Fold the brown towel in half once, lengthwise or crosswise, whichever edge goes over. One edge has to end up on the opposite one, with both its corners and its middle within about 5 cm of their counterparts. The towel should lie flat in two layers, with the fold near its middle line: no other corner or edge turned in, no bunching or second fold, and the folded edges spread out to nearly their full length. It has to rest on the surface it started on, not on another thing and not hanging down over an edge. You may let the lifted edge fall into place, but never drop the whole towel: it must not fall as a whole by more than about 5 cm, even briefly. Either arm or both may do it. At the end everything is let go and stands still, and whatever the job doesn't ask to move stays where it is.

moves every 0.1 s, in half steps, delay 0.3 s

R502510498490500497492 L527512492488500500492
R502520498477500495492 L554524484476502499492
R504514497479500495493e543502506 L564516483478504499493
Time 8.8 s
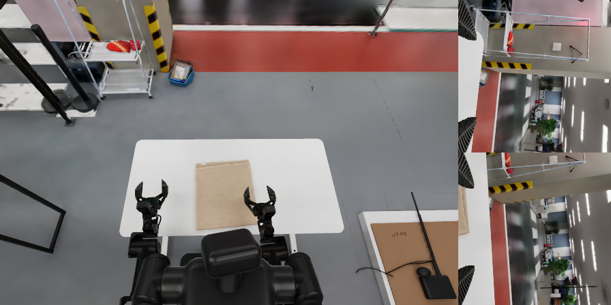C560 R545798378491506599599510508095e562780229 L413794385490503599599493510095e424779235

R504512497481500495489e558504514 L562518483478504501489
R500520498477496495492 L566526483476504499491e480492503
R496514499479498497494 L565522485478504499494e481496509
R504516499479500495489e534506530 L565524485478504501489
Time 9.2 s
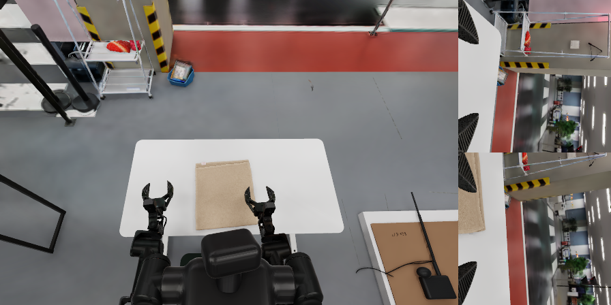C560 R546804377492523597599508507086e566781230 L423800382490520597599495511086e423778233

R502522500477500495491e544508538 L567526485476504499491
R500518502481498495493 L567524487477504497493
R498520500481498495490 L563524487478504499490
R504528499477500495492e520508546 L565530487478504499492
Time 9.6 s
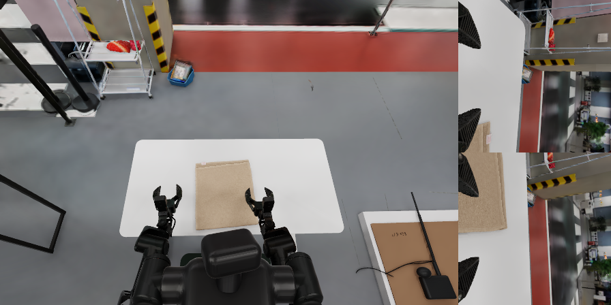C560 R547810376492540591600506506075e572782235 L435807378492538592599497510075e422778235

R504524501477500497494e525508553 L565528489478502499494
R506526503479498495490 L565530487478502499489
R504532501479498495492 L565530489477502497491e521516548
R504530501481500495494 L559532490479502497493e516512546
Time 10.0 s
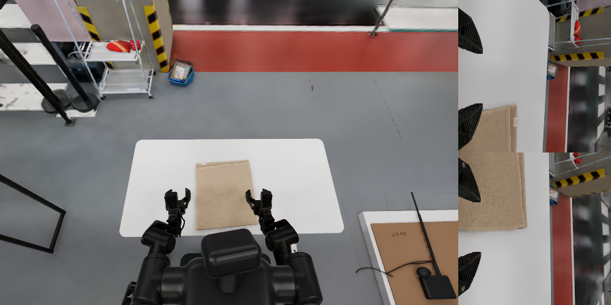C560 R546816375492555583600505506065e575784243 L447815375493554584600499509066e426782242

R503516504488500498500e511502535 L536520497488504500500
R501514504490500497492e519500532 L532518496490502499492
R506520501489500495492 L527522492488500500493
R500518500492500497494 L531522494488502500494e504504526
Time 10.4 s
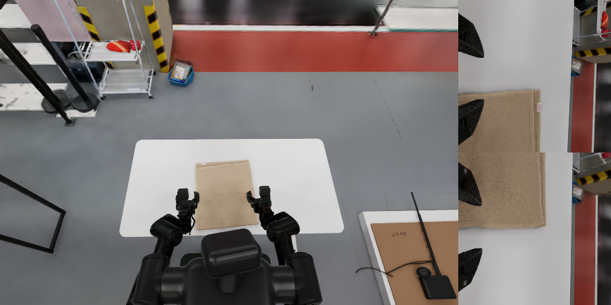C560 R546821375493565575600503507058e575785251 L458820372495565576600499507057e430785249

R502514500492500499500 L524516497492502499500e491500523
R502510500494500499500e517496520 L516512498494502501500
R502506502496500499500e525496519 L514512496
R502508502496500499500 L514510496494500499500
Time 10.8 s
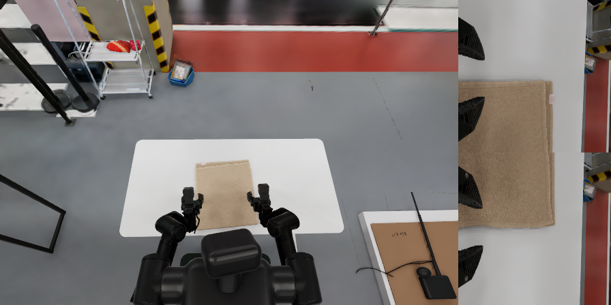C560 R547825375495571571600501507051e577785256 L463824371496570571600499507051e433786253

R500508502496500499500 L512510496494500499500e488498518
R500508500496500499500e516496516 L512508500496500499500e481496521
R500508500496500499500e523494517 L508512499496500503500
R504506501 L506506499
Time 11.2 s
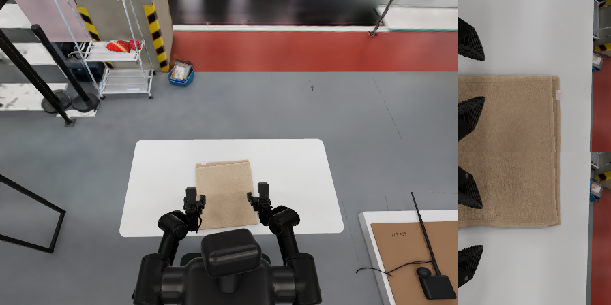C560 R547827375495573568600500507051e579785259 L466826370496573568600499507050e433786255

L504502499
hold
hold
R496514501 L495518497
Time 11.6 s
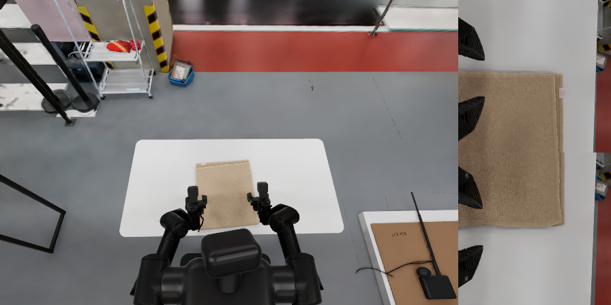C560 R547828375496574567600500507051e581784261 L467827370495574567600500507050e432786257

R494528501 L491530495
R494534497 L487536492
R497522496e518494502 L491520495
R499518496498498500485e521494503 L495518495498500500485e476494503
R502518500500498500485 L498518498500500500485e476494505
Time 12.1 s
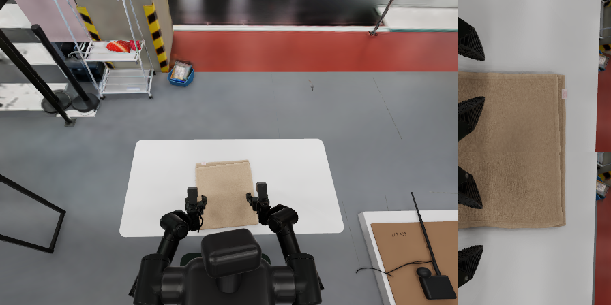C560 R546832375496574567600500506051e582784261 L466831370496574567600499507050e430785256

R500518500500500500488 L496520499498500502489
R500518498498500500495 L498516498
R498516498 L498514500
R500516500 L498516500
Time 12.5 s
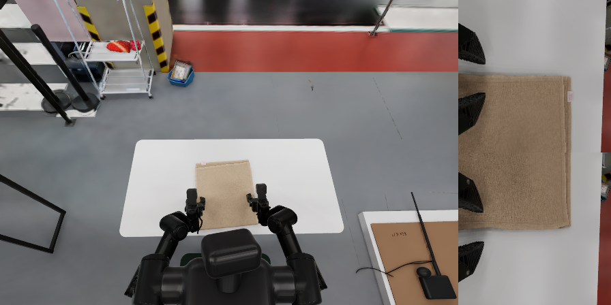C560 R546835375495574567600500507037e584783261 L465835369496574567600500507037e427784256

R500512500e514496502 L498514498e486496502
R502508498500500498464e514496502 L498510498500500500463e486496502
R501506496500500498464 L498506498500500500463
R506506497500500498473 L494506497498500502472
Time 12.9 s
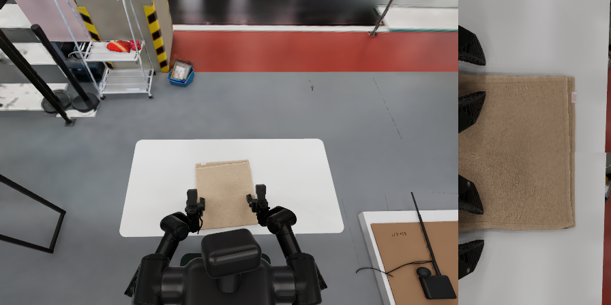C560 R546837375495574567600501507036e585783261 L465837369495574567600499508037e427784256

R503508495498500498491 L499506494498500502490
R501508496498500498491 L499506496498500500491
R501506496498500500491 L497504496500500500491
R501504496 L498504498500500500491
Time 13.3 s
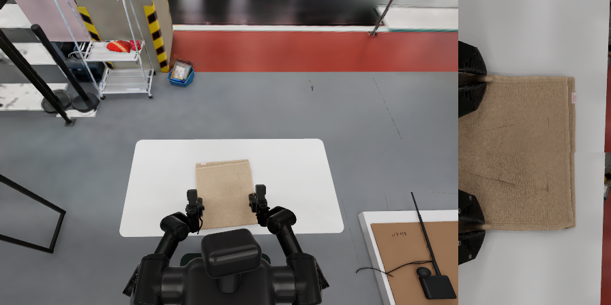C560 R546837375495574567600501507009e586783261 L465837369495574567600500507009e425784256

R501504496
R501504496
R502504498
R502504498
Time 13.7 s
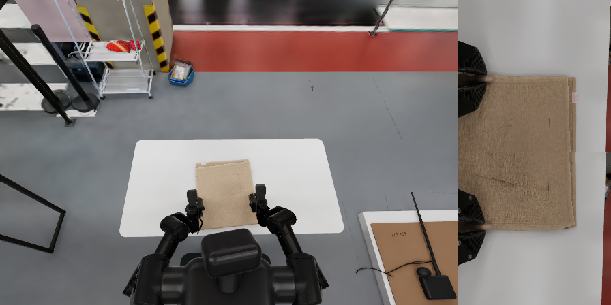C560 R546837375495574567600501507009e587782259 L465838369495574567600499507009e425783255

R502504498
R502504498
R502504498
R502504498
R502502498
R502502498
R502504498
R502504498
R502504498
R501470492516500500491 L501466492514500502491
R502436484533500502491 L500434486531500504491
R503416479539500503491 L503416479539500503491
R503412475539500503491 L504414473538500501491
R504414471541500502491 L506414467538500501491
R504414467541500502491 L503416463539500503491
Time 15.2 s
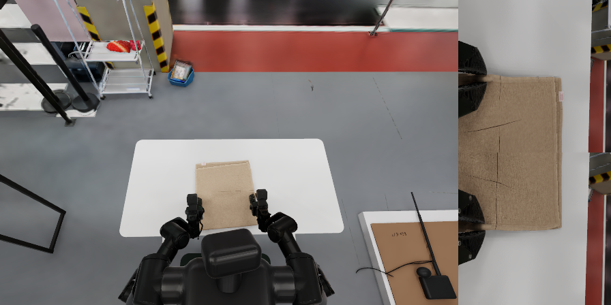C560 R546828372494562579600501508009e591780250 L465828367494561579600500507009e421781248

R505418461538500501491 L504420459539500503491
R505416461539502503491 L504418457538500501491
R506418457539502503491 L504420453538500501491
R506418455539500503491 L504420453538500501491
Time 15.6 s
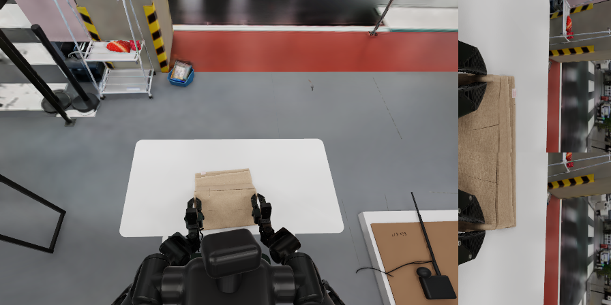C560 R546811366492537593600500508009e598773235 L465811360493537593600501507009e415775235

R507420451537500503491 L505426449536500501491
R507420449539500505491e496476456 L503424447536500501491
R506452471523502503491e490488473 L502456467520500499491
R505486493506502501491 L501488490e505496489
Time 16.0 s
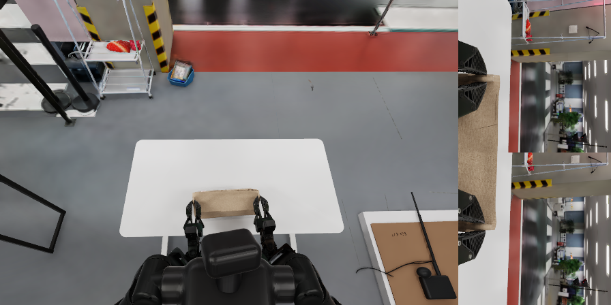C560 R547795356492510599600500508009e600767225 L466794351493509599600500507009e411770228

R503486506 L500492502
R503484504 L499490504
R503484504 L499488504
R503484506 L499490504
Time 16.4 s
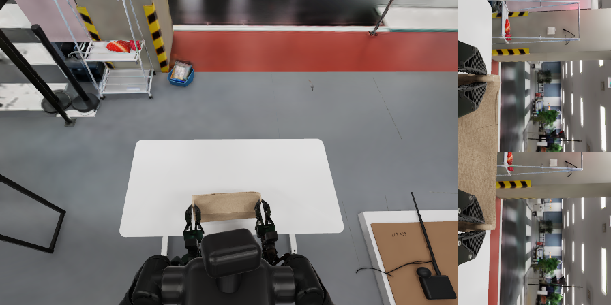C560 R547791352492502600600499508009e600764221 L467790346493501600600501507009e410767225

R503488504 L498490502
R503490504 L498494502
R502494502 L498496502
hold
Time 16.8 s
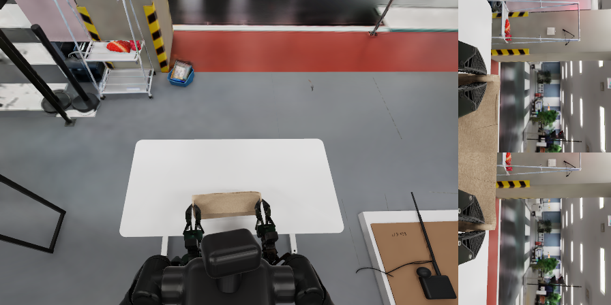C560 R547790352492501600600500508009e600764221 L467789346493500600600500507009e411768225

hold
R498504531 L496504531
R496508559 L494510559
R495510565 L493508566
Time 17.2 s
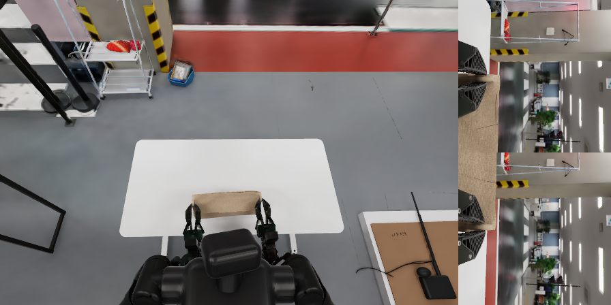C560 R547789352492500600600500508009e599766222 L467789347493500600600500507009e411769226

R495512565 L493510566
R495514569498500500491 L491512570498500502491
R495512563 L493512566
R495510563494500499491 L493510566496498501491
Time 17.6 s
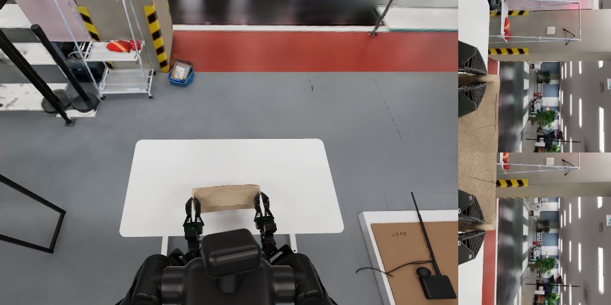C560 R547791365492500600600500508009e596771229 L466791358493500600600499507009e414773231

R495514569490500499491 L491514570490498499491
R495508565492500499491 L493508568492500501491
R497512563488500498491 L493510568488500502491
R495520567482500498491 L493520570482500500491
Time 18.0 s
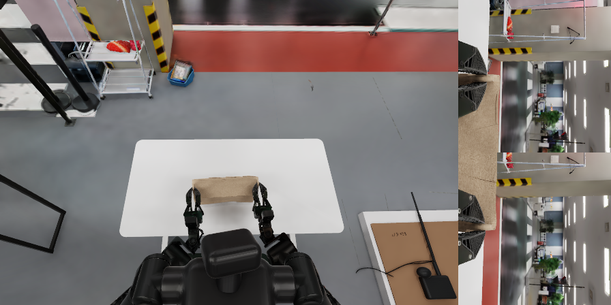C560 R545794378492505600600500508009e593777239 L465794372493505600600499507009e417777240

R497514563484500498491e477518554 L493510564484500498491e522518545
R496516561480500499491 L492514562482498498491e525516549
R497526563471500498491 L493524564473498498491
R497514553480500499491 L495514553480500499491
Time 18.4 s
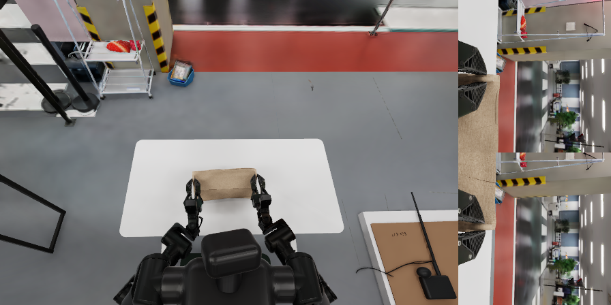C560 R544797391492516598600500508009e589781250 L464798385494517598600500506009e420781250

R497516551482500498491 L493516553482500498491
R497540553473500498491 L494540555474500500491
R498526545480500499491 L494526547480500501491
R498532543479500497491 L494528545480500499491
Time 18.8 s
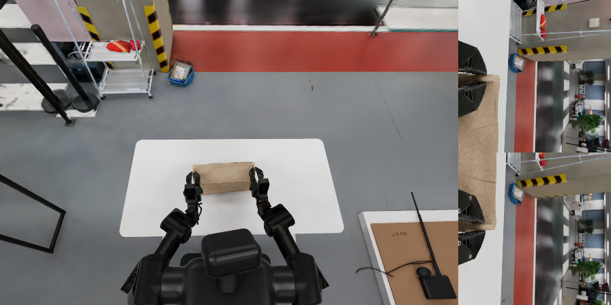C560 R544803401493533594600500508009e585783264 L463803395494534594600499507009e424783261

R498550547473500496491e489482582 L496548547474500500491
R498538543478500499491e496480575 L494538543480498499491
R499542538479500497491 L496542541480500499491
R499556535477500497491 L495556537476500499491e505480568
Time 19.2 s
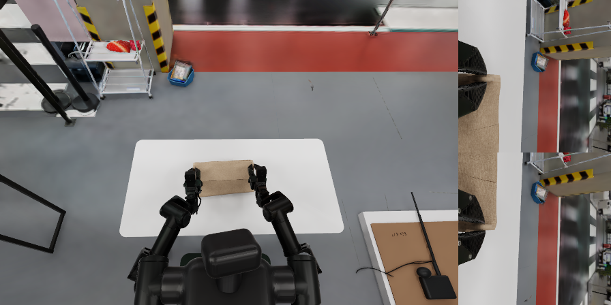C560 R543812411493550587600501507009e581781277 L462811405494550587600500507009e428783273

R497552535477500497491 L493552535478500499491e501476566
R499534520486498498491 L495532521486500502491
R498528514490498497492e507480535 L496530515488500502491
R502534512488500498492e509478535 L500534512488500502491
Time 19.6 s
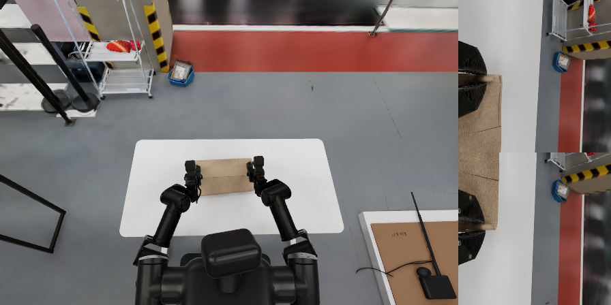C560 R543821418494562578600501507009e578777291 L462820412495562578600499507009e432781285

R502532512490500497492 L498532512488500502491
R503526510492500497492 L499526510490502499491e492482529
R501522506492500497492 L499522508492502499491e485484524
R499516506494498499492 L495518507494500503491
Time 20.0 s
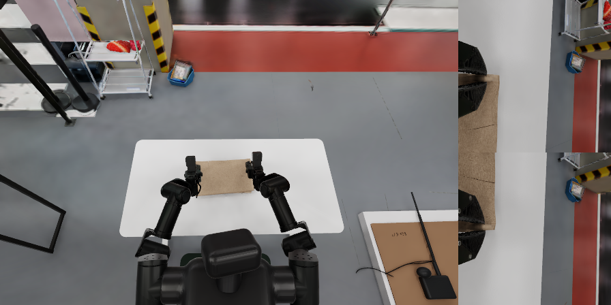C560 R542826421494568573600501507009e577774298 L462825415495568573600500508009e433778292

R499516506494498499492e509484521 L497518505494500503491
R501518504494500499492e509482521 L499518504494500501491
R503516506494500497492 L499518506494502501491
R502514502 L501514504e490488517
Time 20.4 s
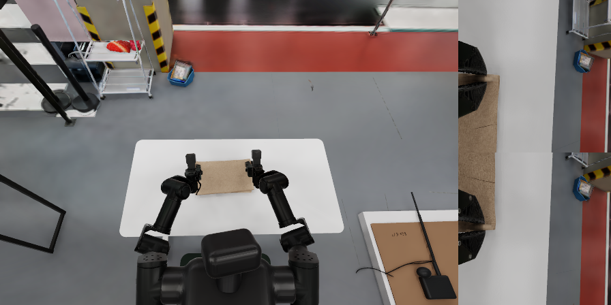C560 R542829422494571570600501507009e576771302 L461829417495571570600499508009e432775297

R500508500 L498510500e489490510
R500506498 L495508497
R500504498 L497506496
L498506498
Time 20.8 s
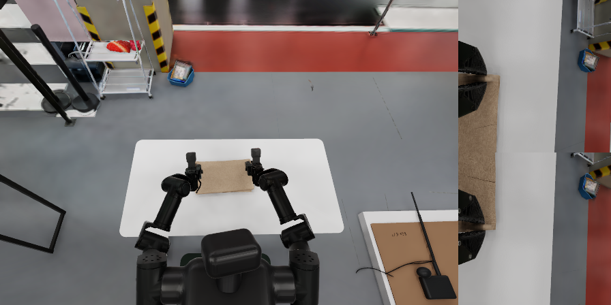C560 R542831423495573568600500507009e576769305 L462830418496572569600499507009e432774299

L498506498
L498504498
hold
hold
R502500500500500500532 L500500498498500500531
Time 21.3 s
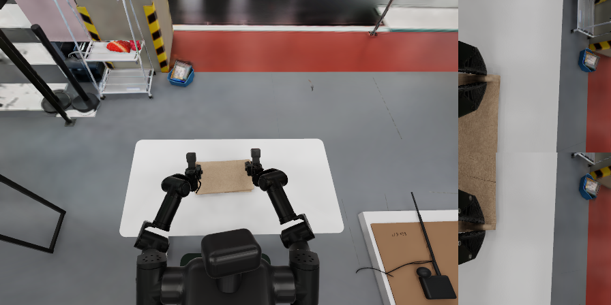C560 R542831423495573568600500507009e576769305 L461831417495573569600500507009e432774299

R502498500500500500532 L500498498498500500531
R502490500500500500527 L500488500500500498527
R502484500500500500511 L500482500500500498512
R505454495e525490505 L493454495
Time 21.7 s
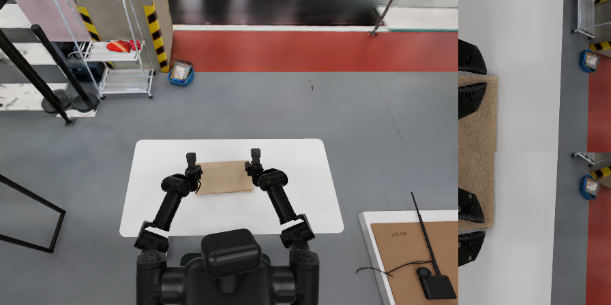C560 R543831423495573568600500507029e577769305 L461831417495573568600501507028e431774299

R509428491e533488504 L490428489
R518398483 L483400480e469492498
R518388471 L480388469e469492496
R514426484 L485428482
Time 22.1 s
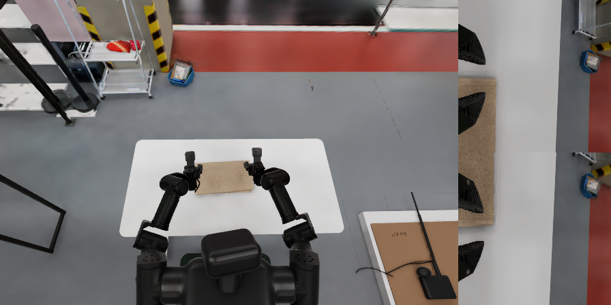C560 R545824422496574568600499506039e580768305 L460823416495574567600500507039e429773299

R502474498 L498472498
R495502497
R495502497
R496500499
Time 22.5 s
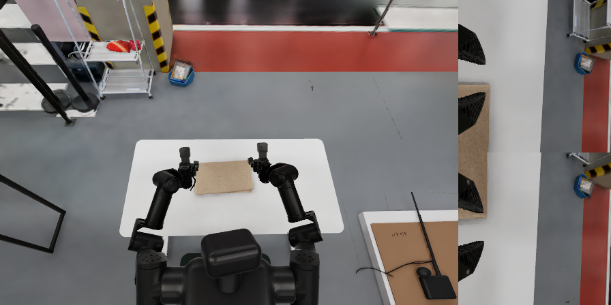C560 R548809419496573568600499506039e584767304 L457809412495573568600500507039e426772299

R496500499
R496500499
hold
hold
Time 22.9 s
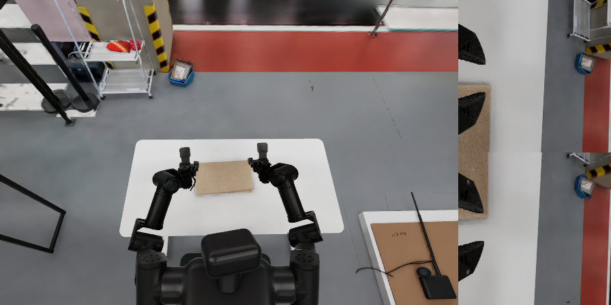C560 R548810418496573568600499507039e584767304 L457810412495573568600500507039e426772299

hold
hold
hold
hold
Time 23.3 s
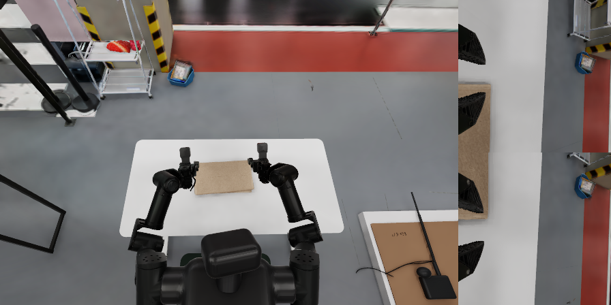C560 R548810418496573568600500507039e584767304 L457809412495573568600500507039e426772299

hold
hold
hold
hold
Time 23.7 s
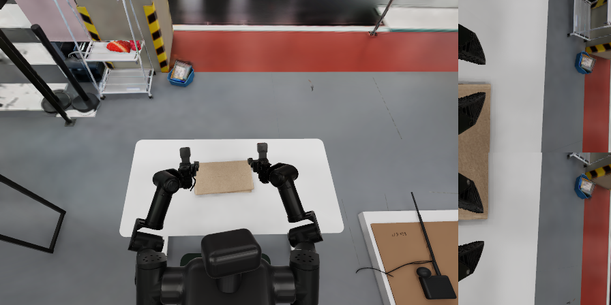C560 R547810418496573568600500507039e584767304 L457809412495573568600500507039e426772299

done
